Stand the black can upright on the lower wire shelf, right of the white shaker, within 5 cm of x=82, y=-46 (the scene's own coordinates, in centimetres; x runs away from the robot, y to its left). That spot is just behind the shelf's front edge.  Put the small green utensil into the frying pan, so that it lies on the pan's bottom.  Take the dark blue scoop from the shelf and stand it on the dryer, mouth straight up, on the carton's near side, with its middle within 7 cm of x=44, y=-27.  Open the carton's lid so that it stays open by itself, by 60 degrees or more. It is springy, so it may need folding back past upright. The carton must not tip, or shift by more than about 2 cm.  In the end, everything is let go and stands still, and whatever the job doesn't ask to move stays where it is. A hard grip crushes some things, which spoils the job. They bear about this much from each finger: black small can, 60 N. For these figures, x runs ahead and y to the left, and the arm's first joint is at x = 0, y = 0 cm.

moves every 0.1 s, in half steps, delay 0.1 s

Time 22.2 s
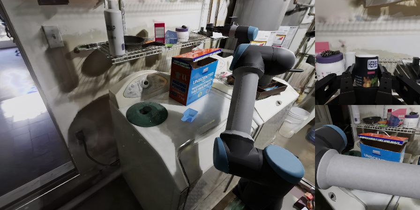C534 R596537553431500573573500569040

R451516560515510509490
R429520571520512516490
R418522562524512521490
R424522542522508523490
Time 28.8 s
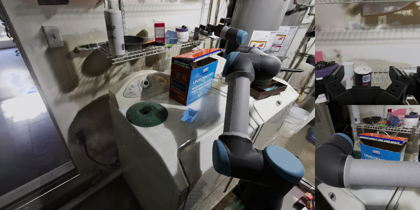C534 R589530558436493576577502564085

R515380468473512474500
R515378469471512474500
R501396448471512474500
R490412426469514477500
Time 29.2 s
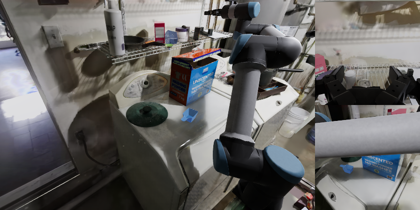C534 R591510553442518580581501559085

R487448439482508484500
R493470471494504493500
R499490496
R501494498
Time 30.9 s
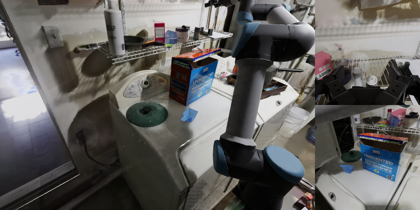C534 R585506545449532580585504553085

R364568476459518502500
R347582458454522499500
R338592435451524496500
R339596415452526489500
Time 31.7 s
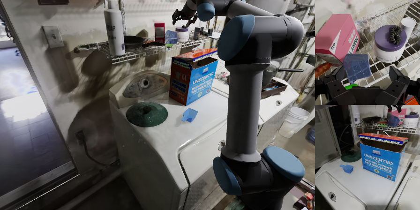C534 R535535519479575563598512519085

R427546390480516476500
R449534412485512481500
R469520444491506488500
R483510473497502495500
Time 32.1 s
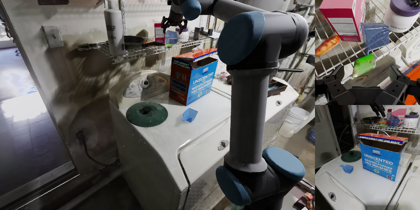C534 R525542503494583556600501510085

R492506492
R493504498
R495504497
R495502497
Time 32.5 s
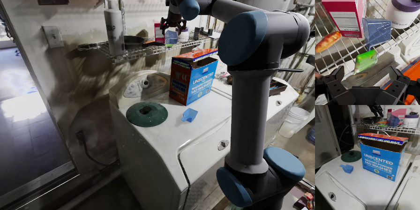C534 R525542502495583556600500510085

R495504497
R496502499
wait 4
R499510511
R499516519498500499500
R497522528
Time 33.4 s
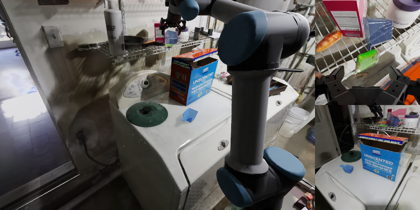C534 R524543503495583556600500510085

R500520525496500499500
R500522525
R502520526
R501522529498502500500
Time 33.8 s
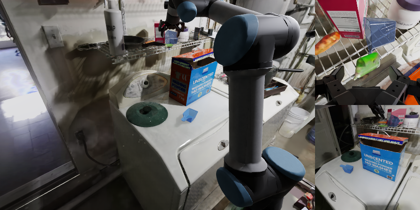C534 R523546507495584554600500510085

R502520526
R502516518
R503516514
R503518514
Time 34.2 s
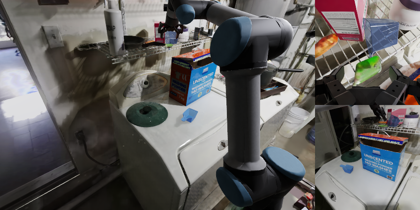C534 R523549509495584554600500509085

R504522516498500499500
R504522516
R503520514
R505520513
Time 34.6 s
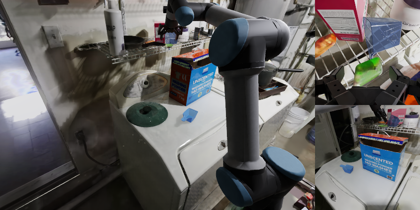C534 R522551511495585553600500509085

R504516509
R504516509
R504516507
R504518507
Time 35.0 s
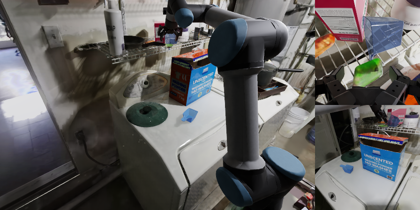C534 R522553512495585553600500509085

R505518505
R505516505
R505516505
R505512505
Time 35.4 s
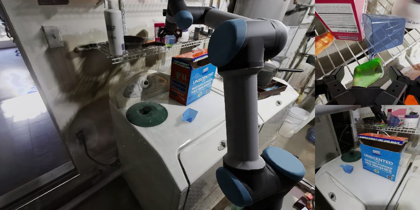C534 R522555512495585553600500509085

R505512505
R505512505
R505512505
R505512505
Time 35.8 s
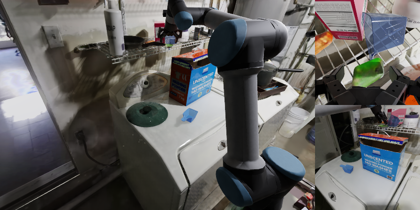C534 R522556513495585553600500509085

R505512505
R505514505
R505514505
R505514505
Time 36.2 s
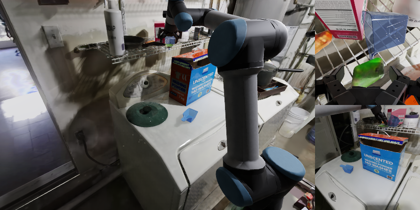C534 R522557513495585553600500509085

R505512505
R505512505
R505512505
R505510505
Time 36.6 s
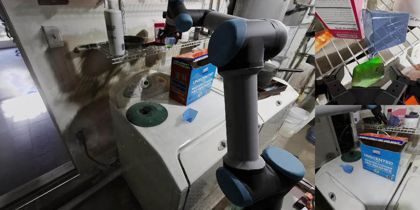C534 R522558513495585553600500509085

R505508505
R505508505
R505508505
R503504503
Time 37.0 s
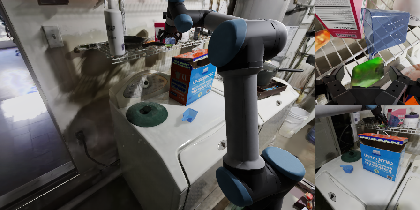C534 R523558513495585553600500509085

hold
hold
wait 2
R500500500500500500460
R500500500500500500460
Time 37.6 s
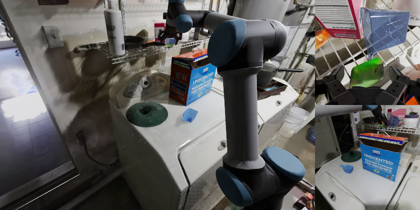C534 R523559513495585553600500509084

R500500500500500500460
R500500500500500500460
R500502500498500500460
R500502500498500500460
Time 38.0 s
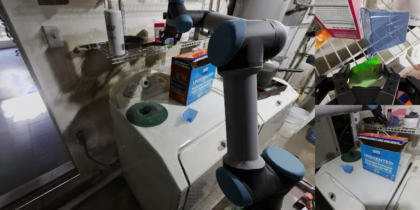C534 R523559513495585553600500509062

R500500500500500500460
hold
hold
hold
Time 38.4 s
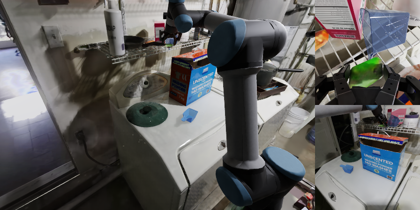C534 R523559514495585553600500509062

hold
R507458486
R513414476
R492394475507488502490
R465406484516474504490
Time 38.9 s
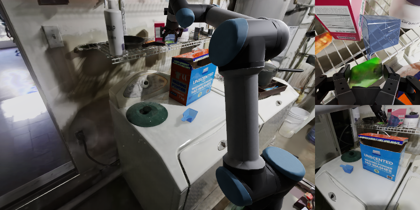C534 R524548511495585553599500510062

R442420490522464507490
R435422489524462506490
R431424488524462506490
R431424488524462506490
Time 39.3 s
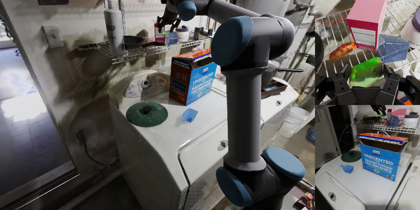C534 R513536510479577560594501533062

R454446491516476504490
R480468493507490502490
R496484493
R497486495
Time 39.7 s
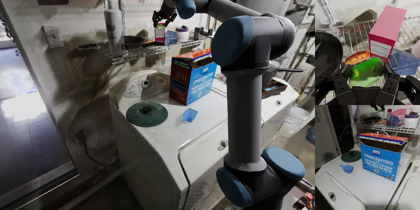C534 R508531509471573562591500542062

R495488495
R497490497
R497492497
R500494498
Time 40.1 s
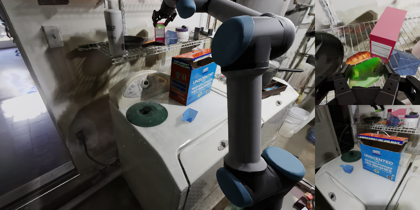C534 R508530509471573562591500542062

R500496498
hold
hold
hold
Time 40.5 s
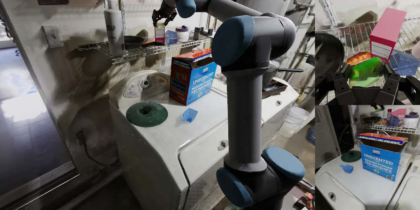C534 R508529509471572562591500542062

hold
R472510503500494500490
R402538506498480499490
R318578504495464495490
R263610493490454494490
R268618479490456494490
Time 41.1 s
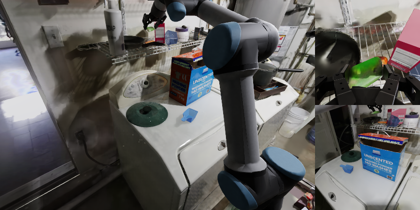C534 R482539509462574555582499558062

R331592476493466496490
R418554485497484497490
R479522497
R499512502
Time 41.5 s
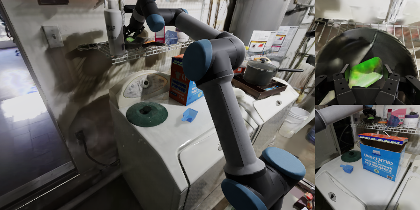C534 R461550505456576547573500569062

R497508503
R497510503
R499510502
R500508500
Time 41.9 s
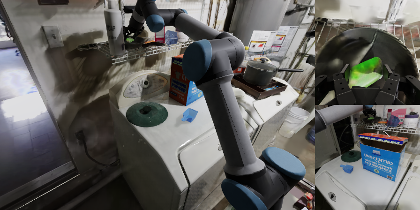C534 R461550506456577547573500569062

R500506500
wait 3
R500502500
R500504500
R500506500
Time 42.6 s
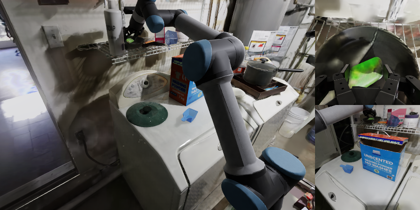C534 R461552506456577547573500569062

R500504500
R500504500
R500504500
R500504500
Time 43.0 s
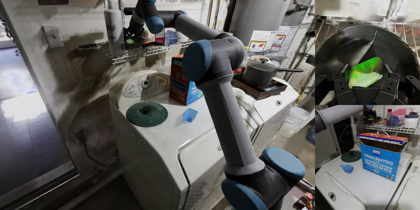C534 R461553506456577547573500569062

R500502498
R500502498
R501504498
R501502498
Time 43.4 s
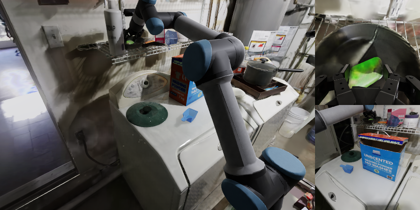C534 R460554506456577546573500569062

R501500498
R501496498
R501496498
R501498498
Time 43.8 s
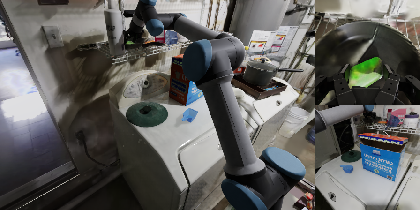C534 R460556506456577546573500569062

R501496498
R501496498
R501494498
R501494498
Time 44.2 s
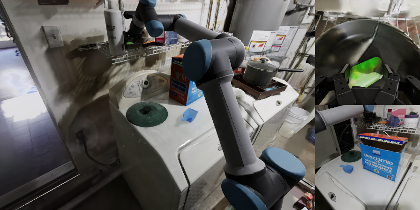C534 R460557506456577546573500569062

R501496498
R501498498
R501500498
R500500500
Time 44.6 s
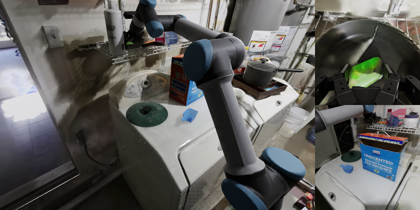C534 R460557506456577547573500569062

hold
hold
hold
hold
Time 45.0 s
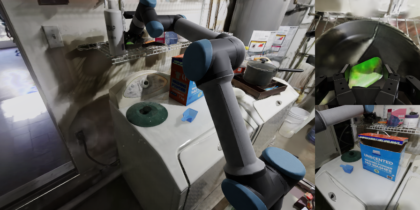C534 R460557506456577547573500569062

hold
R500500500500500500523
R500500500500500500523
R500500500500500500523
R500500500500500500517
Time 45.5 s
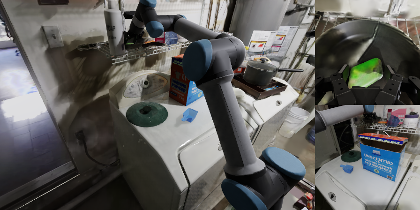C534 R460557506456577547573500569080

R500500500500500500505
hold
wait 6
R527470483505504505500
R553440466511510510500
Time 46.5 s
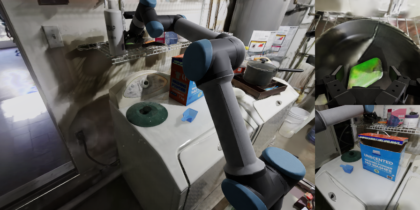C534 R461557506456576547573500569084

R577418452516510506500
R581418451518508500500
R584422448519504493500
R586424448520502491500
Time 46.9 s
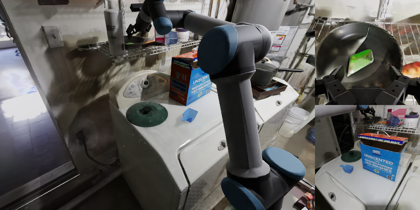C534 R474543496458571557576494565084

R586424448520500491500
R586424448520502491500
R586424448520502491500
R586424448520502489500
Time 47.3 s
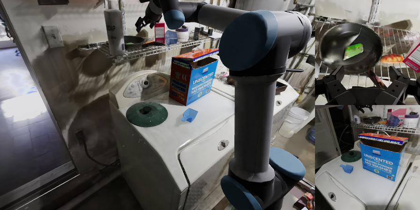C534 R489531486462566565576482563084

R558450467513502493500
R528474487506502499500
R505494503
R504496501
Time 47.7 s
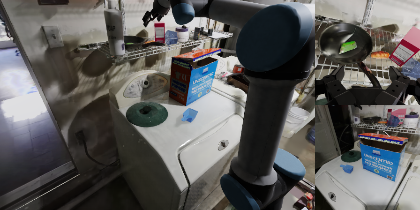C534 R496525482464563569575476561084

R504496501
R504496501
R502496501
hold
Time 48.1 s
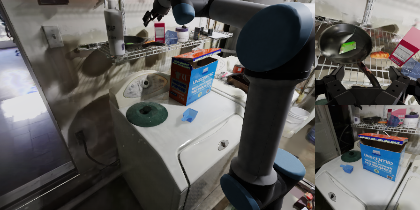C534 R496525482464563569575476561084

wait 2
R503500503501498498500
R510502514502496491500
R517506529504494483500
R526510545508490473500
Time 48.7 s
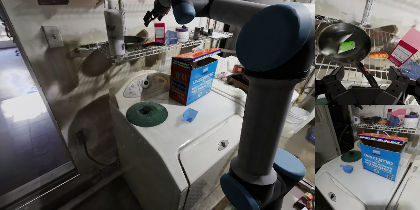C534 R498524484466564569573472562084

R533518558510486465500
R542522570510482458500
R550526576507480453500
R556530583508478449500
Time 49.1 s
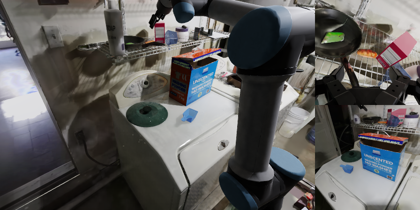C534 R505527495474566570557452566084

R562532583505476445500
R566536584504474443500
R570536583502472442500
R569538580500472442500
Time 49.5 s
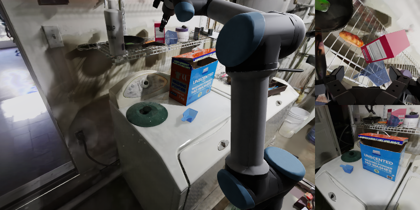C534 R517532510487571570526435571084

R568536576497472445500
R566536568496474450500
R563534561495476456500
R556532550494478460500
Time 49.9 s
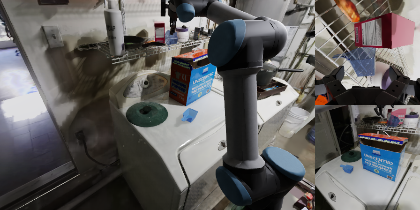C534 R529537522499574568493432573084

R546528542494482467500
R534524531494486475500
R521518519496492484500
R509512510497496495500
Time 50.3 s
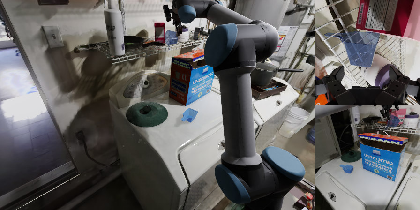C534 R536540528506575566475437574084

R501510506
R499508504
R499510502
R499508502
